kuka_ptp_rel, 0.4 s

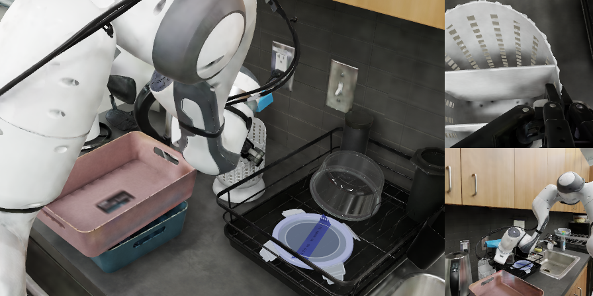R joints -33 28 43 -125 -110 155 -69, 631 113 104, 64 -9 -77, -16 -99 -2, 5. Camera -141 -479 755, 63 56 -54, 66 -75 0

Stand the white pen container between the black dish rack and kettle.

PTP_REL {A1 0.06, A2 -0.20, A3 -0.18, A4 -0.05, A5 0.00, A6 0.19, A7 0.04}
GRIP(0.0)
